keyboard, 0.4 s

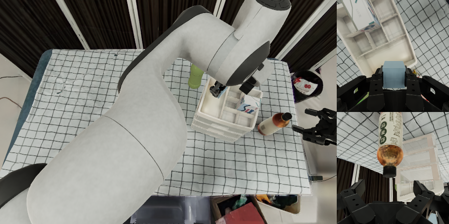R 496 638 223, -56 59 58, -72 0 -69, 85. L 176 543 297, 0 100 1, -69 1 -72, 30. Camera 861, 0 93 37, 100 0 0

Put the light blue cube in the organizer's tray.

L> d7 f52 w3 x30
